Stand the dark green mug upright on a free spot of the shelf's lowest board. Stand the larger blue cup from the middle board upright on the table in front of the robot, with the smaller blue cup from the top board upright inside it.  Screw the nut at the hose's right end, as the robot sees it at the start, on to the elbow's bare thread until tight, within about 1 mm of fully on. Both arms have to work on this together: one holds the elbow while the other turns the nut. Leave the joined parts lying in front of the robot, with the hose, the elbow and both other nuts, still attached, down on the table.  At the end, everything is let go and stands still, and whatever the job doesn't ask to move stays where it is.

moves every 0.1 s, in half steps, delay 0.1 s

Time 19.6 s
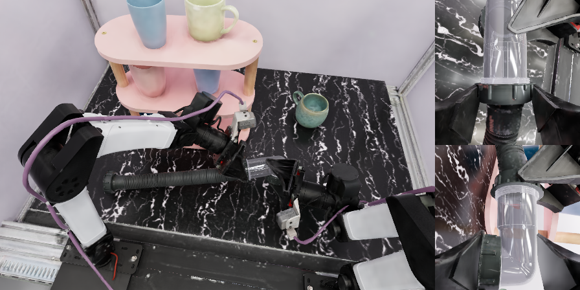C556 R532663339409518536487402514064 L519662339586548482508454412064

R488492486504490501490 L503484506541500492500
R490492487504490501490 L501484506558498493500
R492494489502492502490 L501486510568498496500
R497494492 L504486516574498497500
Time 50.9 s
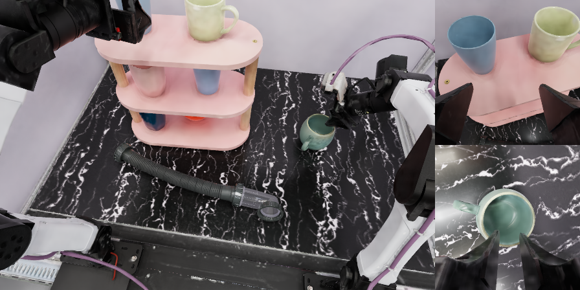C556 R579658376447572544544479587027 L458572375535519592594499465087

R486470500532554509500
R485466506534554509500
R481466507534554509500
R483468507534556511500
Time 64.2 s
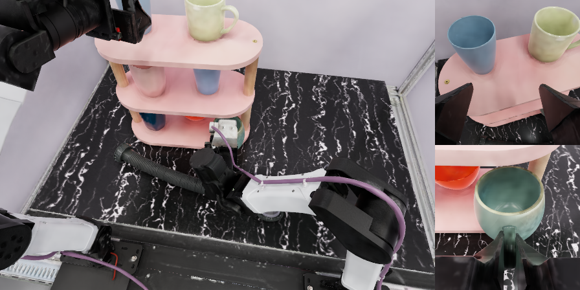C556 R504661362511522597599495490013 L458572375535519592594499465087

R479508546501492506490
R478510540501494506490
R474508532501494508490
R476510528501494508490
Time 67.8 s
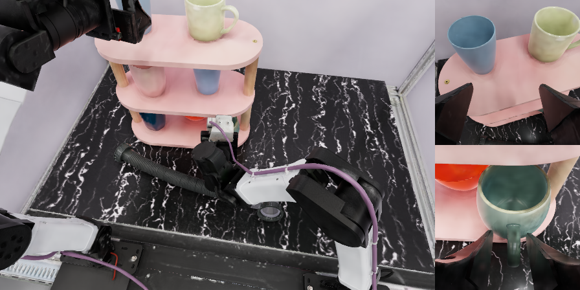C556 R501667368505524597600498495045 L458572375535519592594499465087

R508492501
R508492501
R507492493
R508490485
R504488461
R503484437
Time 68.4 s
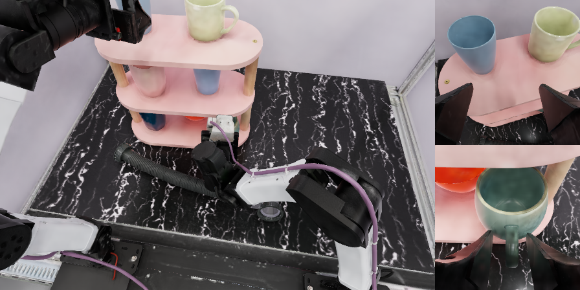C556 R502667368507523597600497493045 L458572375535519592594499465087

R502464421504500501500
R505438414509500505500
R515402439519500507500
R521384463527500508500
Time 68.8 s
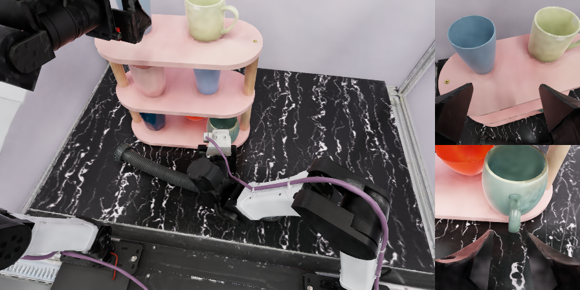C556 R500664355504521598600497497045 L458572375535519592594499465087

R520370501537498505500
R512358528545498503500
R498350555551498500500
R489348572555502500500
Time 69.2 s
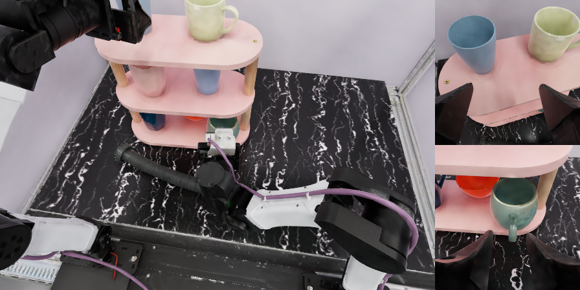C556 R501646357503501600600499497045 L458572375535519592594499465087

R471354589554504498540
R452362596554504496540
R449378589549504493532
R455390580544504493505
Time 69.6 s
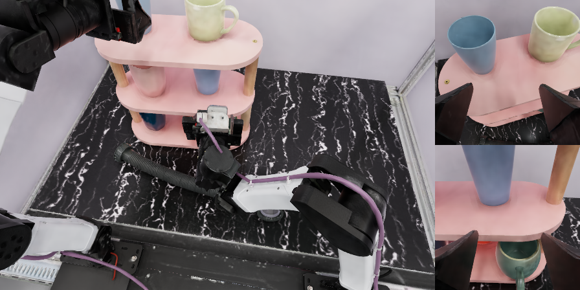C556 R495632370507482598600500492084 L458572375535519592594499465087

R466412558535502493500
R476430542527502492500
R485450522519498491500
R488462514513496494500
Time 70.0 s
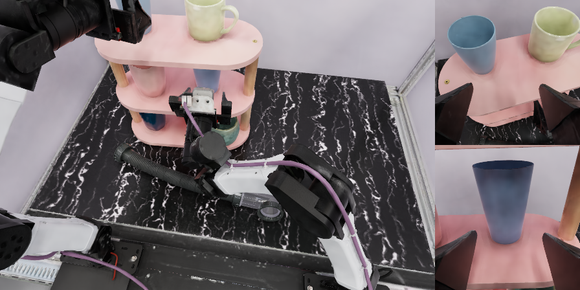C556 R491624377511470595599500489086 L458572375535519592594499465087

R493472509509494495500
R491476509507494495500
R491476509507494495500
R491476509507494495500
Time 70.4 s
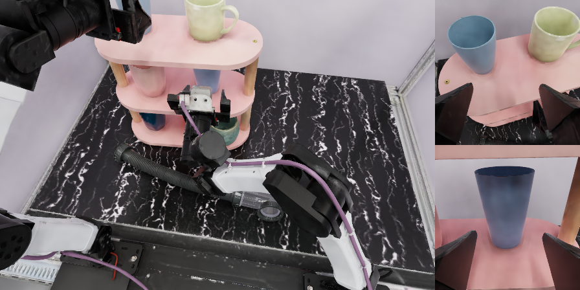C556 R491623377511469594599499489086 L458572376535519592594499465087

R493480507508496497500
R495486505504496497500
R494494501
hold
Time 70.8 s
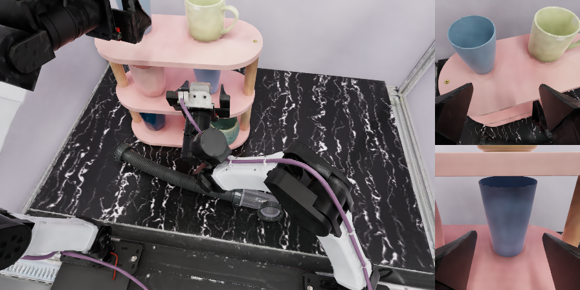C556 R490621378508465594600499491086 L458572376535519592594499465087

hold
hold
hold
hold
L495500507500498500500
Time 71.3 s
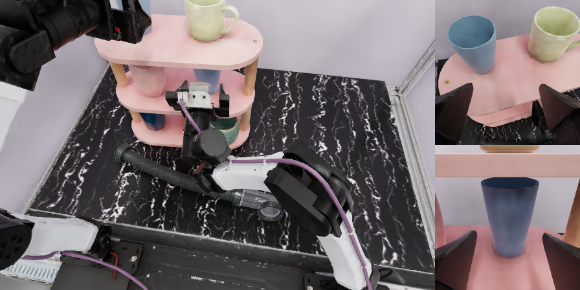C556 R490621378508465594600498491086 L458572376535519592594499465087

L490500512500496500500
L478500528500490500500
L471500537500488500500
L475496534502490500500
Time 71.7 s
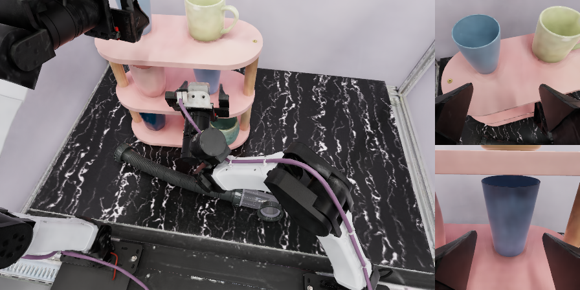C556 R490621379507466594600497491086 L455574379530522593595499469087

L478488532504490499500
L483478523508492499500
L483472521510494497500
L483472519510494497500
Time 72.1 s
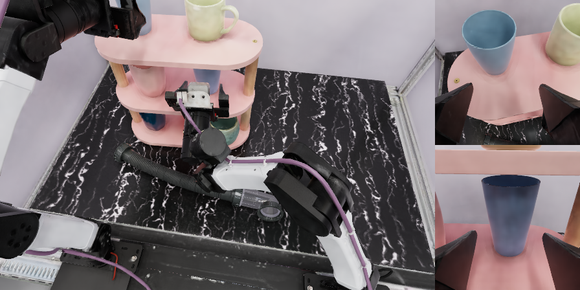C556 R490621379507466594600497491086 L453576383527524593596499472087

L485472518510494497500
L492472513510496499500
L492474513510496499500
L488474514508496499500
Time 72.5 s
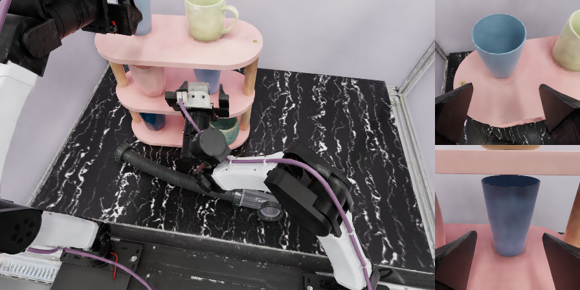C556 R490621379507466594600497491086 L451576385525523594597499474087

L488474514508496499500
L490474512508496499500
L495476505508498499500
L498476502508498499500
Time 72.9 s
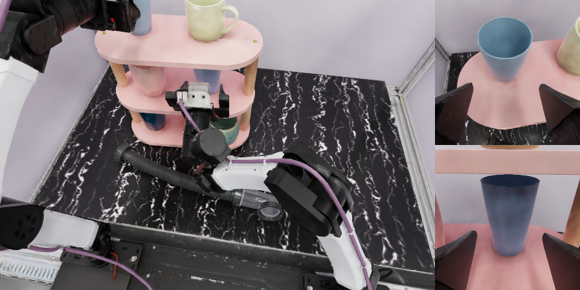C556 R490621379508466594600497491086 L450576386524523594597499476087

L498476500508500499500
L498476500508500499500
L498476500508500499500
L498478500508498499500
L498482500506500499500
L498492502
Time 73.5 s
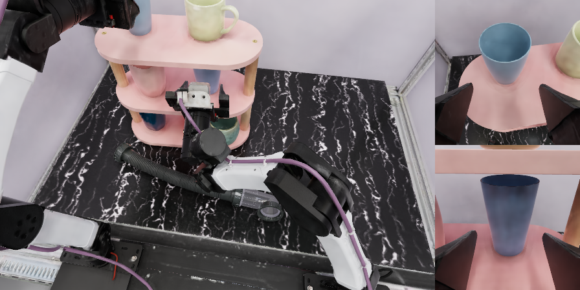C556 R490621379508466594600498491086 L450573387524520595597499476087

hold
hold
L500504500
L500504500
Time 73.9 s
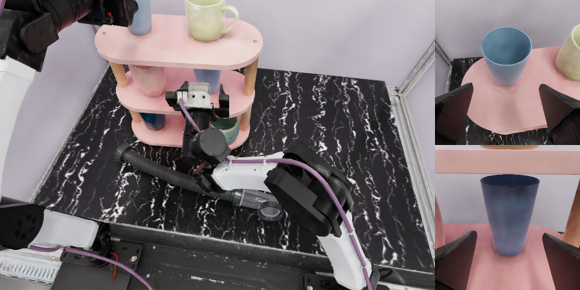C556 R490621379508466594600498491086 L449572387523519595597499476087

L500504500
L500504500
L500504500
L500504500
L500504500
L500504500
R501498508502500500500 L500504500
R502500514504500499500 L500504500
R503500532506500499500 L500504500
R505502550510500499500 L500504500
R506508570510500497500
R504522580507498495500
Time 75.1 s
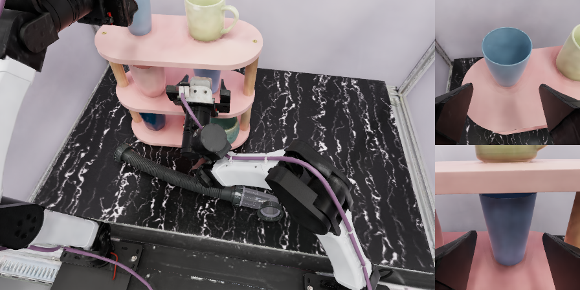C556 R492617383511463592599501489086 L449572387523519595597499476087

R497530575503496491500
R490528568501494492500
R486528553499494490500
R486530545497494490500
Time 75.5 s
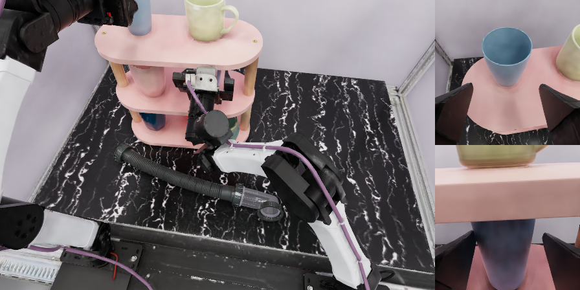C556 R493617392512460591599503488086 L449572387523519595597499476087

R487534534496494488500
R490536528496496488500
R489534524496496488500
R491536520495496491500
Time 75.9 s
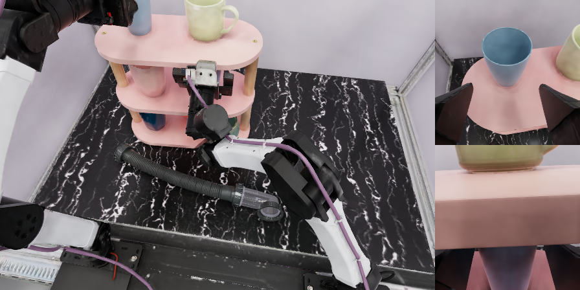C556 R493617394511460591599502489086 L449572387523519595597499476087

R491534518495496491500
R492532517497498490500
R492530515497498490475
R494528515497498492475
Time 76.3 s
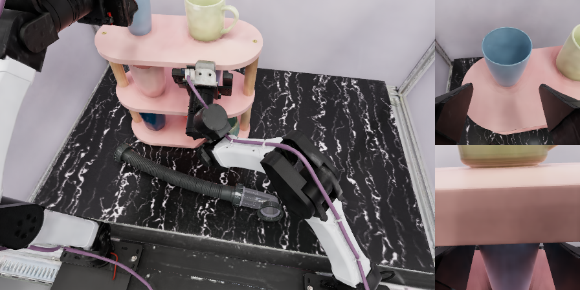C556 R492619395509460591600501490081 L449572387523519595597499476087

R495522509497498492481
R499518506497500494486
R499518504495500497485
R501518504495502497485
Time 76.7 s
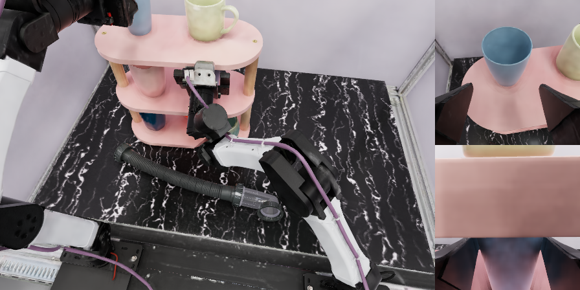C556 R492619396507459591600500492077 L449572387523519595597499476087

R500516500495502497490
R500514498
R499510490495502497490
R499508482495502497490
R497506464493502497490
R496504448493502497490
R500506433491504497490
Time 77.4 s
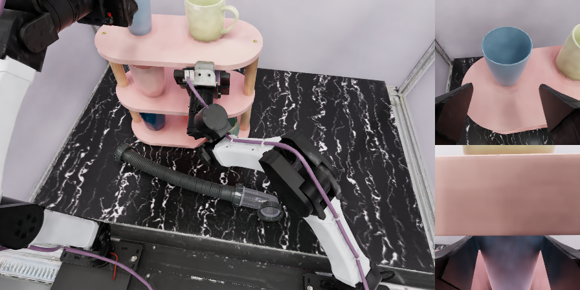C556 R492619395507458591600500492077 L449572387523519595597499476087

R496504422491504495490
R494508420490504498490
R497510424491506497490
R503512439491506497490
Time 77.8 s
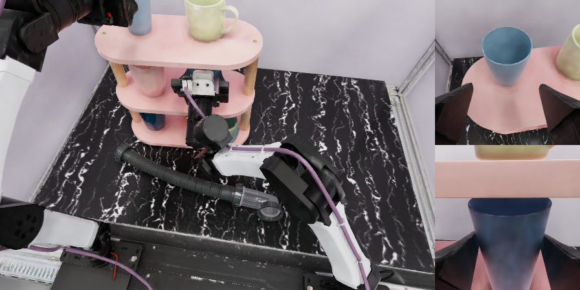C556 R490619387505459591600500494077 L449572387523519595597499476087

R506516448491508497490
R508518460490508498490
R509518468490508498490
R508518473490506498490
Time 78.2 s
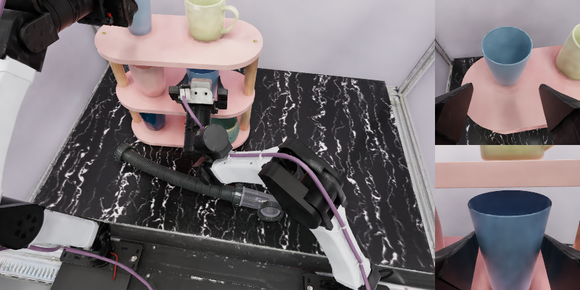C556 R490619383506458591600500493077 L449572387523519595597499476087

R509518476489506496490
R509518476489506496490
R507518479487506496490
R507518479487506496514
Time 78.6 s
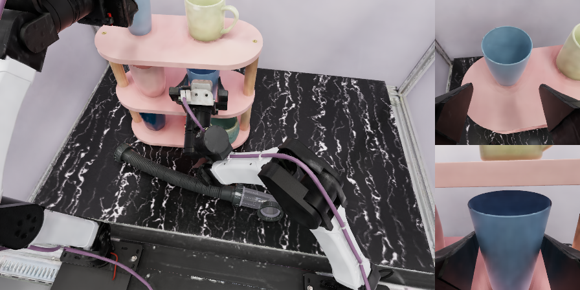C556 R490619382506458590600501494077 L449572387523519595597499476087

R506516483489506496511
R504516489491506495510
R506488497
R506466501509500509500
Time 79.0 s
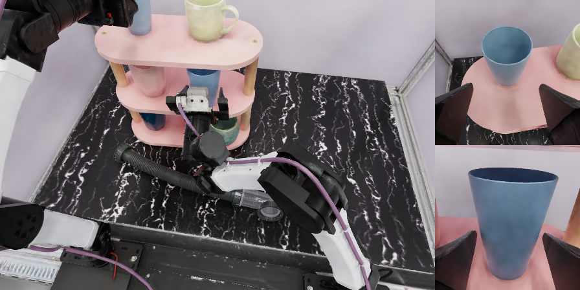C556 R490626380508467594599493489086 L449572387523519595597499476087

R504464501512498510500
R500464500512496510500
R500466500508496511500
R498468502503496510500
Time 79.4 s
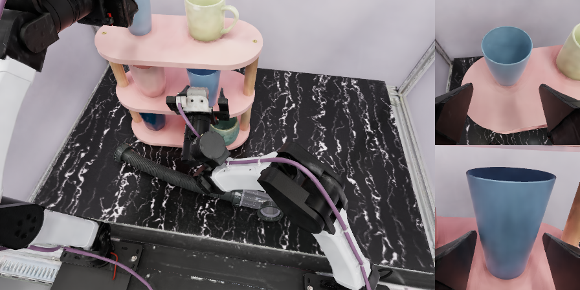C556 R491625379508466594599494489086 L449572387523519595597499476087

R497472507493496509500 L503500508
R499474508483496509500 L504500516
R500478514469498509500 L509498533
R505484518459500508500 L513494549
